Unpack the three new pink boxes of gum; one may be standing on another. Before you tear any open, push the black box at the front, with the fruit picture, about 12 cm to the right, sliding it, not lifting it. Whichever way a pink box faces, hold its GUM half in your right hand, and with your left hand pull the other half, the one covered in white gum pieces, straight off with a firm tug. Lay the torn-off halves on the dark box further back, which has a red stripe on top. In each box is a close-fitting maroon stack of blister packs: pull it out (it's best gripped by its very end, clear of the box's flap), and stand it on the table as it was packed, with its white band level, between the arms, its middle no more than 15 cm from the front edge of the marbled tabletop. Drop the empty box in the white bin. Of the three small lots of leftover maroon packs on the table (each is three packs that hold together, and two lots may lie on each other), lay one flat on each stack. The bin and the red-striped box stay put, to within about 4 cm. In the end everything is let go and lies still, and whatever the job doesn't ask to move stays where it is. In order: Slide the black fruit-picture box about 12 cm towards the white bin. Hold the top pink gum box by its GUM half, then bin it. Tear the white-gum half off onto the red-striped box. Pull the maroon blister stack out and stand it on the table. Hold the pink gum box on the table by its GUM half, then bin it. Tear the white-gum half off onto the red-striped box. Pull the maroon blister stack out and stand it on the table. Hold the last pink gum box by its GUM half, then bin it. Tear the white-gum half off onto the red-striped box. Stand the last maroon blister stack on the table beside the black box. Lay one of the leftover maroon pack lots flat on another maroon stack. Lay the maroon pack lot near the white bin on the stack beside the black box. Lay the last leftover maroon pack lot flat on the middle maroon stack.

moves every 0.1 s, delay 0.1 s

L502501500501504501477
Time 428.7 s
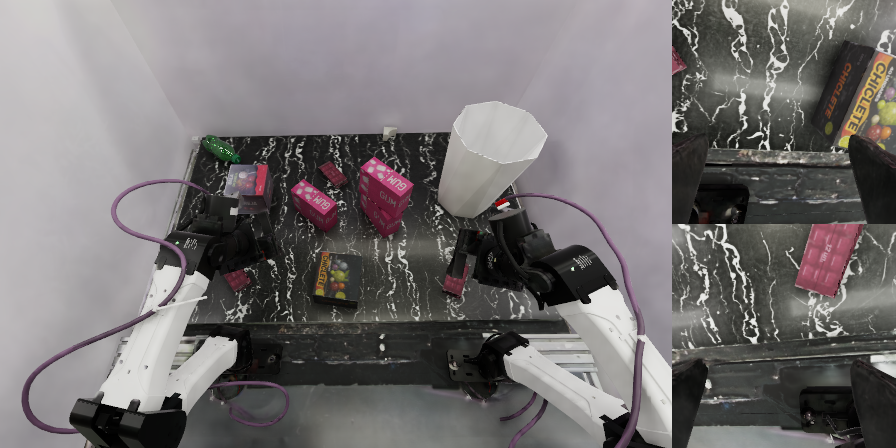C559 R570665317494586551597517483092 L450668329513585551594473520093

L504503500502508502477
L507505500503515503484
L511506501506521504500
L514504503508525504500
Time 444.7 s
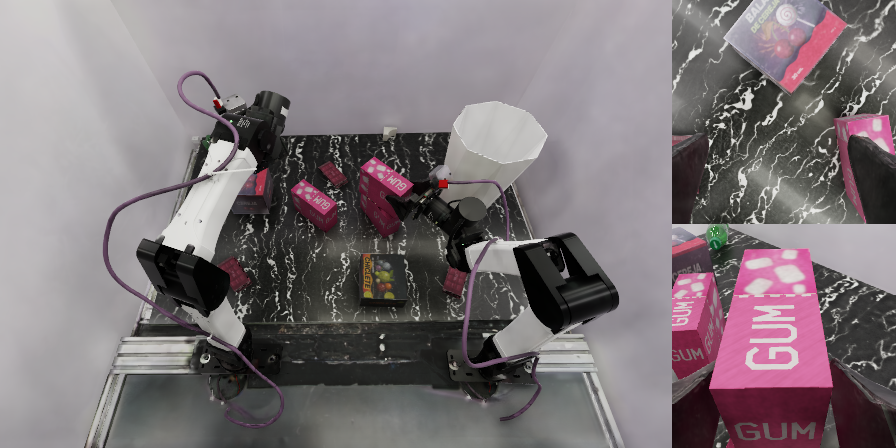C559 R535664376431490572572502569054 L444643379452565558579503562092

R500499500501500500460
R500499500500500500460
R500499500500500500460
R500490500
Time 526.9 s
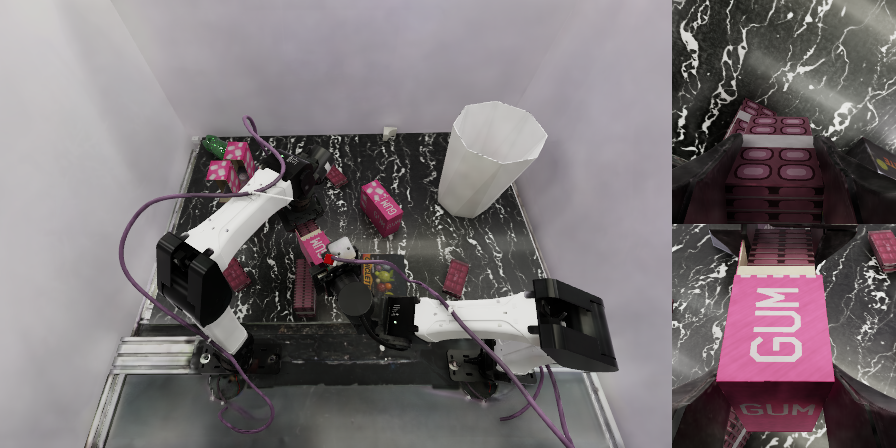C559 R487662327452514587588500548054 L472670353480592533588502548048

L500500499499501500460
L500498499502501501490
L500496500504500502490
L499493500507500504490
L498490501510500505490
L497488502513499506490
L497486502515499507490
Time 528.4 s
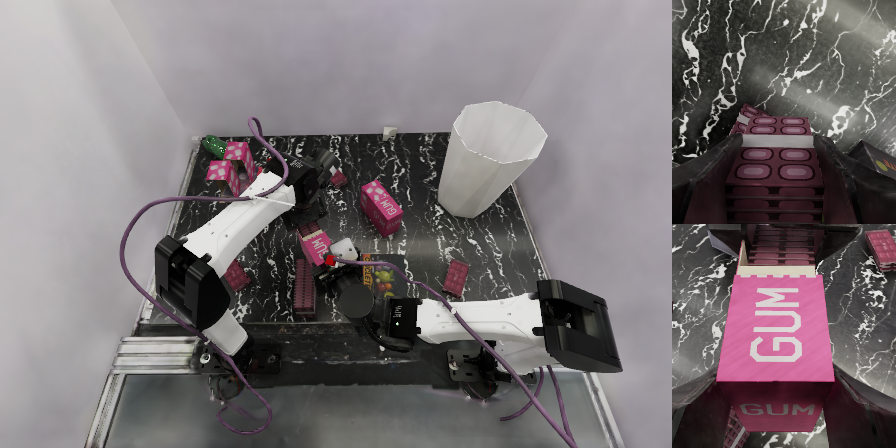C559 R488662325453514587588500547054 L474669352479590538589502546048

R508504486 L485492520509497504490
R507504488 L484492521510497505490
R506505491 L484491523511497506490
R506506492 L484491524512496506490
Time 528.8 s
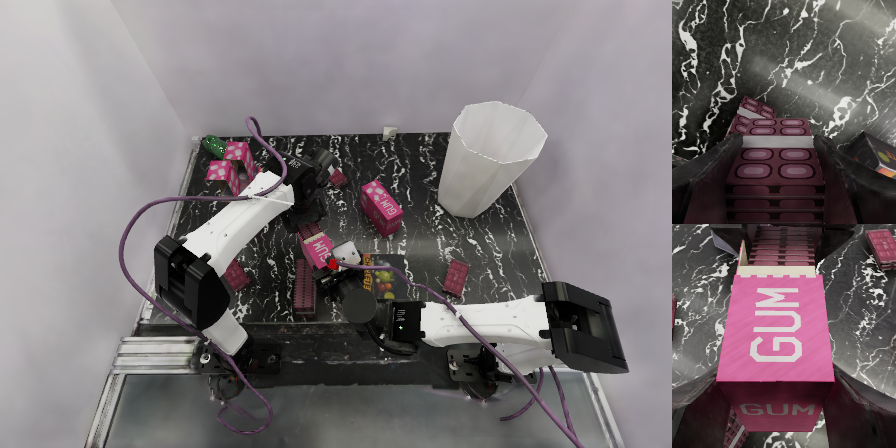C559 R489661324453513587588501548054 L474669352481591536589501545048

R505506492 L484491524512496506490
R505506492 L484491524512496506490
R505506492 L484491524512496506490
R505506493 L484491524512496506490
R505506493 L484490524513496507490
R505506493 L483490525513496507490
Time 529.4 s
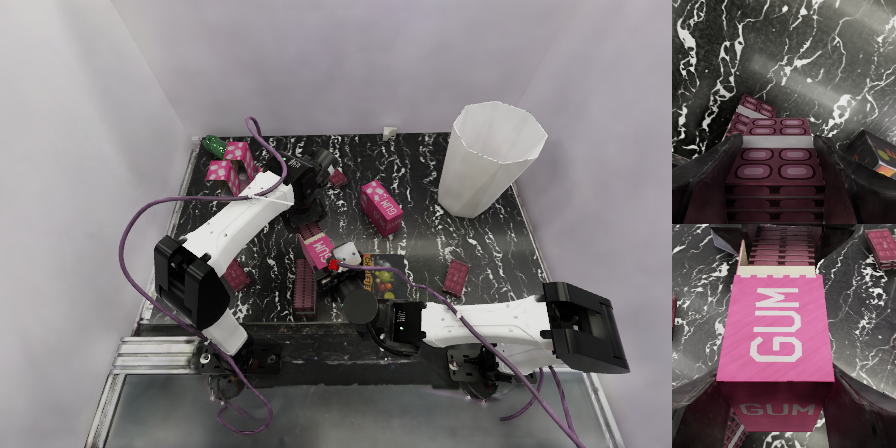C559 R489661323453513587588500548054 L474669351481592535589501545048

R504506493 L483490525513496507490
R504506493 L483490525513496507490
R504506494 L483490525513496507490
R504506494 L483490525513496507490
R504506494 L483490525513496507490
R504506494 L483490525513496507490
R504506494 L483490525513496507490
R500500500500500500490 L500500500500500500490
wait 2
L499500501
L499499501
L498500502
L498500502
L498500502
L499500501
L499500501
L498496501503499502490
L497493501506498504490
L496490501509497506490
L495487500511496508490
L490484508515494509490
L487481516517492508490
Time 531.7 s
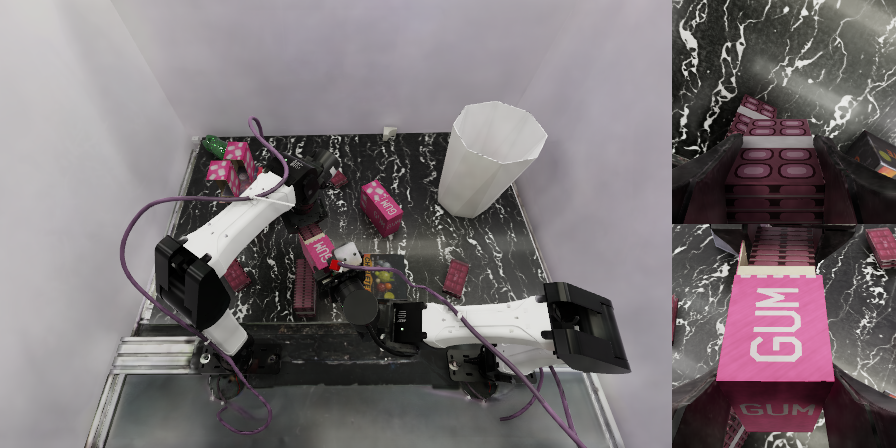C559 R489661323453513587588502547054 L474669351478590537589503545048

R500501499 L482478525520490508490
R501502498 L479474534524489509490
R502502495 L476471541526488509490
R504502492 L471467548530487510490
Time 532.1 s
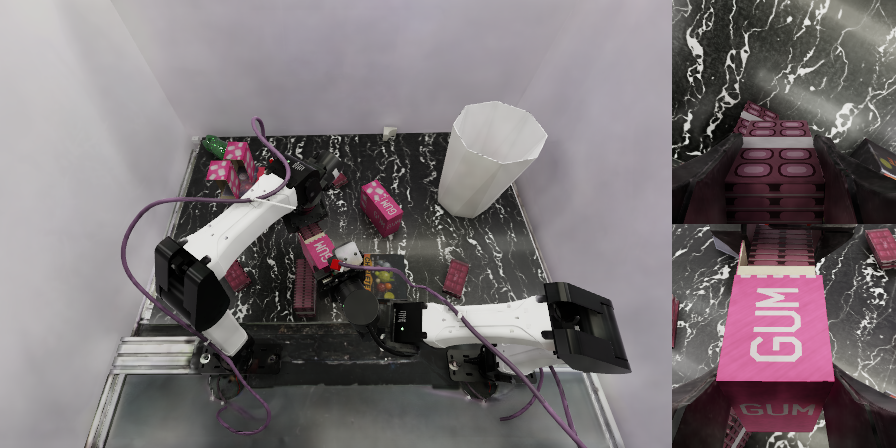C559 R489660323453513587588502547054 L474668352476589540589503546048

R507502487 L469468551529487510490
R510503481 L469470550526487509490
R514505474 L467472550524488509490
R516507473499499497490 L468473551523489508490
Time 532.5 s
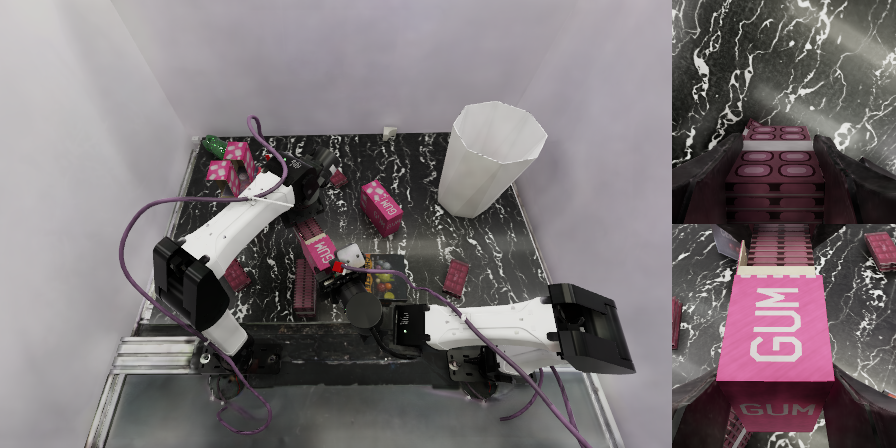C559 R491658320452511587588503548054 L470666356472586544587504549048

R514512478499500496490 L473475548522490508490
R514517483498501495490 L481480543518492505490
R514524490498503493490 L494485530512497501490
R514532493498503490490 L500489519507500499490
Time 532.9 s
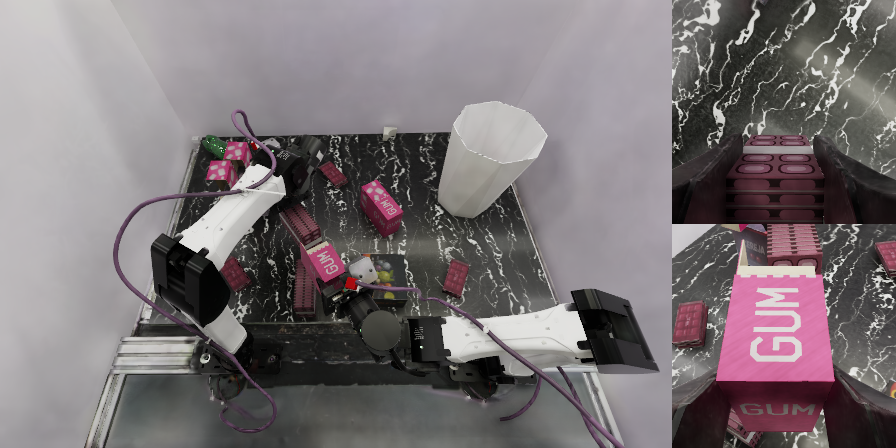C559 R492652313450507586586508550054 L461664366462578550583505556048

R513533494498503489490 L502490514505501498490
R512533497498502488490 L504492511503502496490
R511533499498502488490 L508495509500503494490
R511534500499502488490 L511498506498504492490
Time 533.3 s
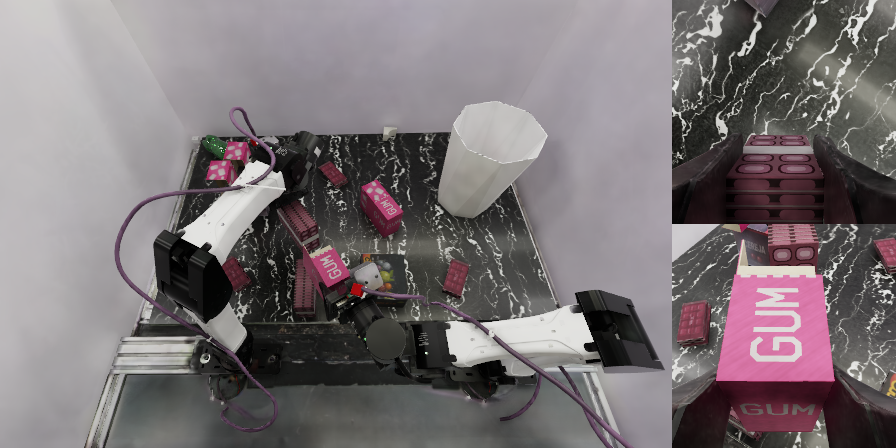C559 R494652311450506586587509549054 L459664368462578549584507555048

R510535500499502487490 L512498504498504492490
R508535500499501487490 L511497502499503494490
R507532501499501488490 L510494501501502495490
R507532502499501488490 L509492502502501496490
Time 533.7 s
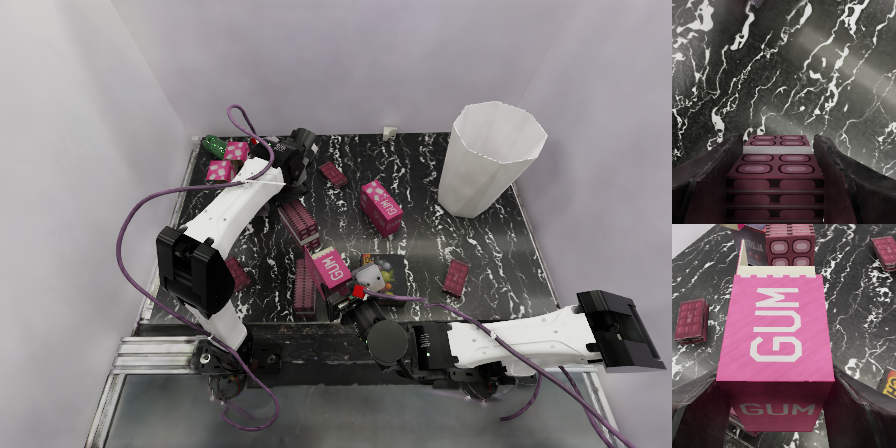C559 R494652310450507587587509549054 L461666369466582546585506552048

R507532502499501488490 L508491502503501496490
R507530502499501489490 L507491502503501496490
R504524501499501491490 L507493502503500497490
R502517501499501493490 L505494501503500498490
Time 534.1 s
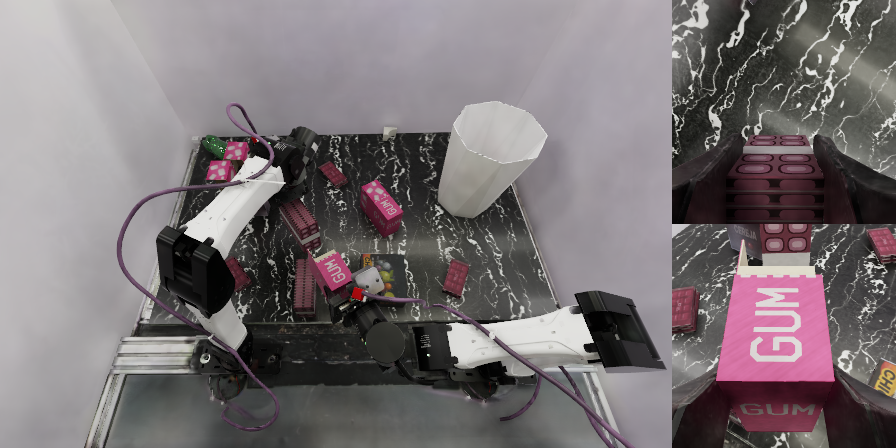C559 R496657310451510587587504549054 L461665369467582547586505552048

R500511501499501495490 L504495501503500498490
R501504501 L502496501
L502496501
R499496500 L502496501
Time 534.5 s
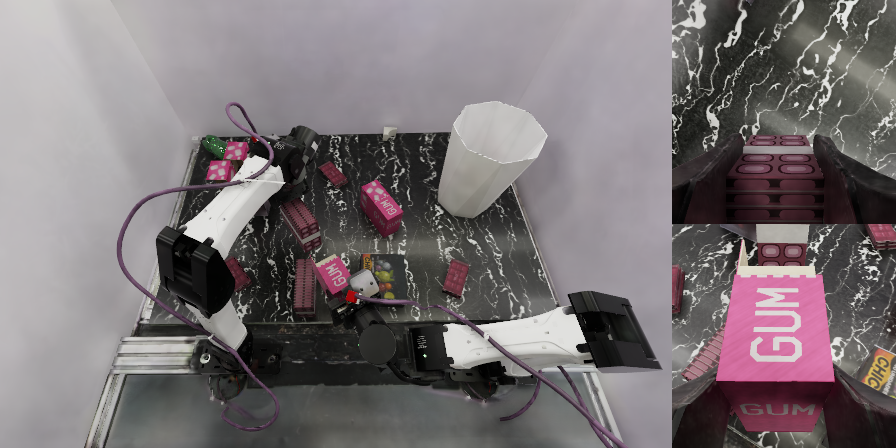C559 R496662310452514587587499548054 L462665369468582547586504552048

R498495500 L501496501
R498494500 L501496500
R498495500 L501497500
R498495500 L500497499
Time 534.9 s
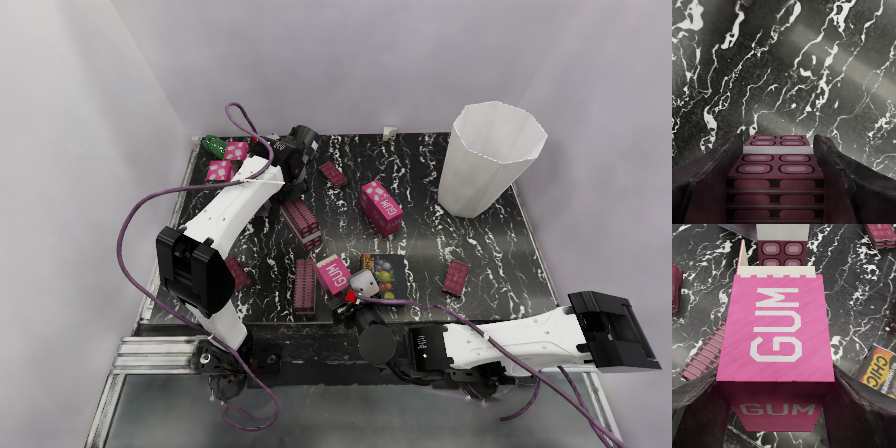C559 R497662310452514587588499548054 L462664370468582548586503552048

R498495500
R498495500
R499496500 L500502499
R499498500 L500503499
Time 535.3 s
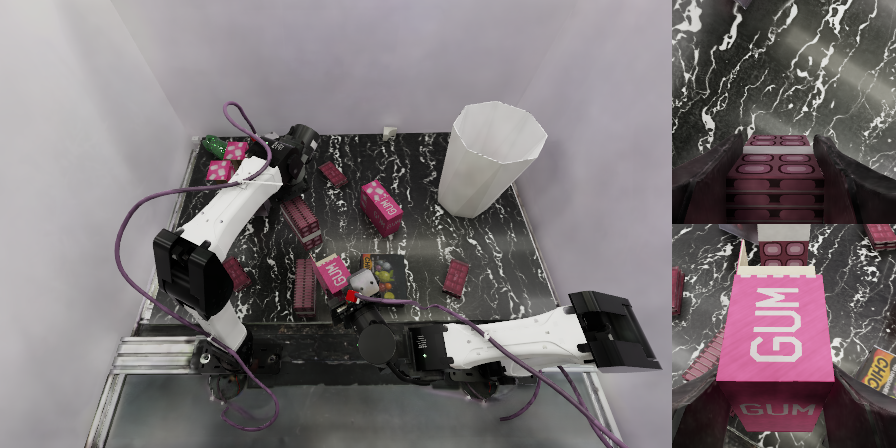C559 R496661310452513587588500548054 L462663370469581549586501552048

L500503499
L500503499
L499503499
R508494507501500501490 L498502500499504501490
R515488513502501501490 L497501501500507502490
R525481521503501502490 L495498502501512502490
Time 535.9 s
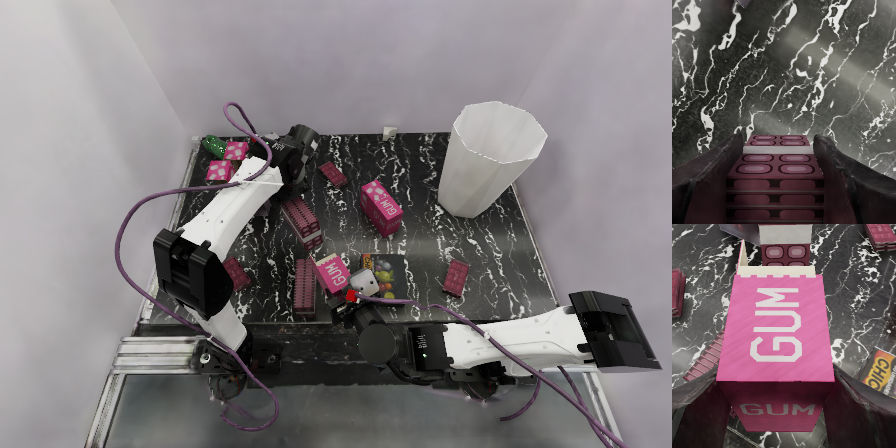C559 R496660311453513587588501548054 L462664370469582549586501551048

R532477525503501502490 L494494504502515502490
R533481524504499500490 L494492505502517502490
R531484523504498498490 L492494505503518502490
R530489522504497495490 L491498504503519503490
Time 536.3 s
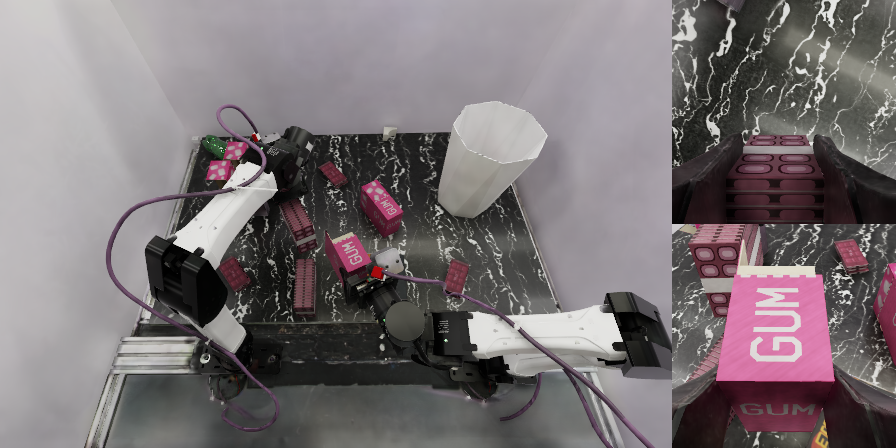C559 R506650319457507590590506543054 L462663369475581553591501541048

R530490523504497495490 L491501502503520503490
R521497515502496494490 L494499503503516503490
R520499514502496493490 L494505499504515502490
R520499514502495492490 L492512493504516502490
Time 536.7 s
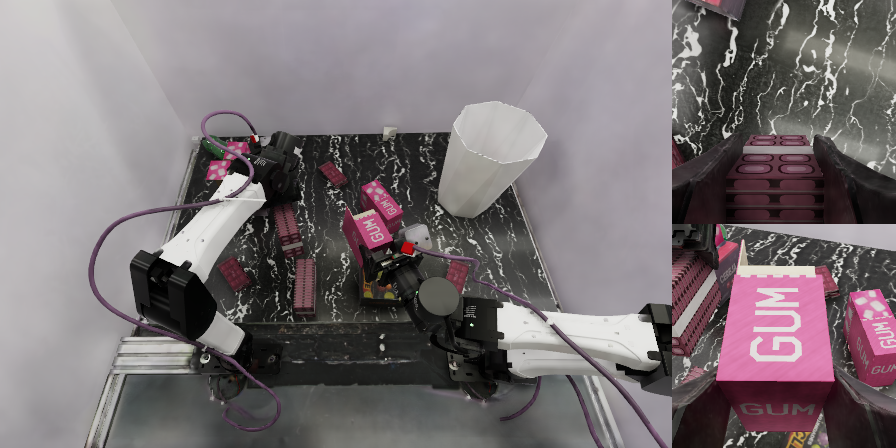C559 R516642327459502591591507540054 L459664368483579558597502526048

R526496520502496492490 L489520486503517501490
R520497514502496494490 L491513491503514501490
R518495513502496495490 L494512493505512501490
R516494514502495494490 L496516492506511500490
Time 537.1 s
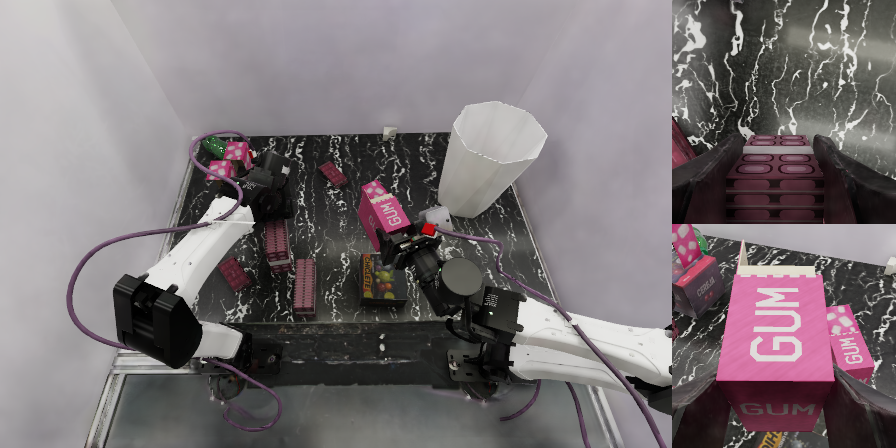C559 R525637333462500592592505538054 L455670361489579560599502514048

R522490519502495495490 L493525484505511500490
R518489515502496496490 L493519488503508501490
R516483512503494498490 L494516492504508501490
R514482512503493498490 L495516495505507500490
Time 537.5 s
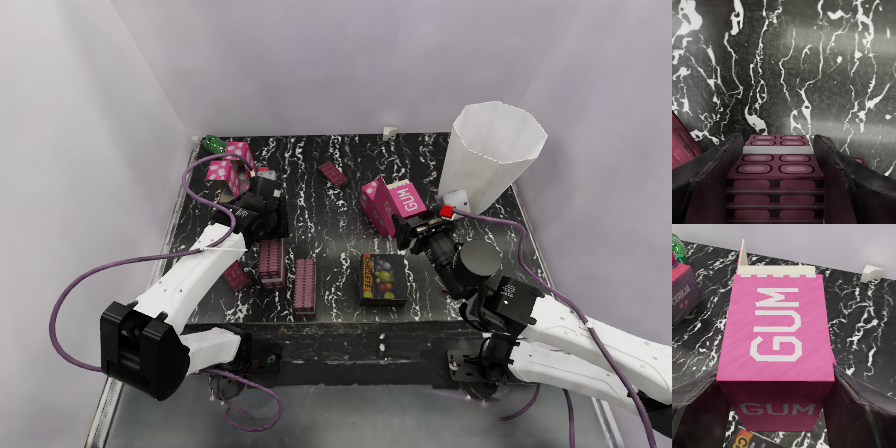C559 R533634340464499593593503536054 L453677353494579561600502507048

R520480518503494498490 L493524489504508500490
R515484513503495498490 L494519491503506501490
R512482511503493498490 L497516499503505501490
R512483512503493498490 L500515507504504500490
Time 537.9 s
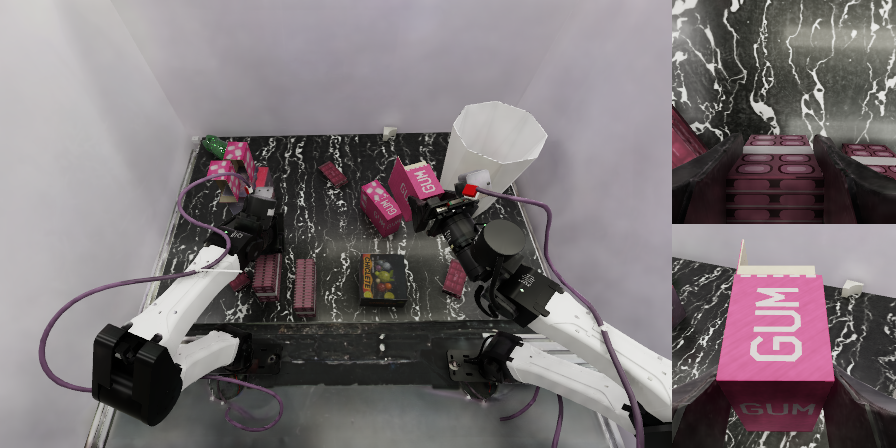C559 R541629347466497594594503534054 L450684347496578562600502503048

R519479518504494499490 L501520508503504500490
R514483514503495499490 L500516507502503500490
R510484513503493498490 L500513508503503500490
R510485514502492498490 L500511511504502500490
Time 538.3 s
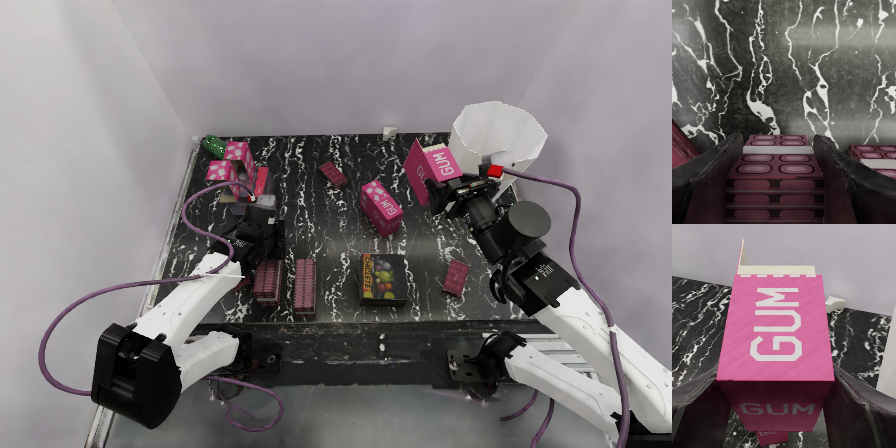C559 R549622353468493594594503533054 L450690346498578563600502501048

R517481520503494499490 L500515510503502501490
R513484515503495499490 L499512509
R510485514502493499490 L500507509
R511486515501493499490 L500504510
